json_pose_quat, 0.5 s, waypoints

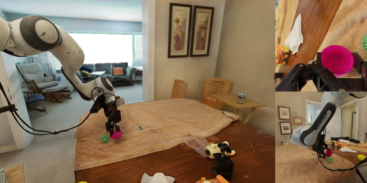R 503 70 62, -34 -78 -52, -18 60 -78, 59. Camera 202 -455 441, 63 73 -27, 75 -66 -1
{"arm": {"position": [0.503, 0.070, 0.062], "rotation": [0.196, 0.005, -0.873, 0.447], "gripper": 0.059}}

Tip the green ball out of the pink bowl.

{"arm": {"position": [0.515, 0.065, 0.070], "rotation": [0.388, 0.412, -0.766, 0.304], "gripper": 0.019}}
